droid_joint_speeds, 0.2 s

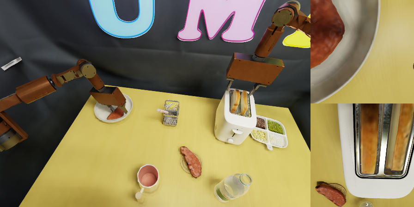R joints 11 39 34 -86 80 104 67, 745 -360 243, 0 0 -100, -32 -95 0, 83. L joints -3 65 -31 -69 -77 81 -28, 770 189 80, -5 -32 -95, -40 -86 31, 82. Base. Head 0 50. Camera 295 -1 686, 65 0 -76, -1 -100 -1

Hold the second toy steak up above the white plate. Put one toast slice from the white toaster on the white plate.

[0.00, 0.00, 0.00, 0.00, 0.00, 0.00, 0.00, 0.00, -0.35, 0.45, 0.57, 0.66, 0.63, 0.54, 0.29, 0.02, 0.000, 0.000, -0.01, 0.00, 0.00]
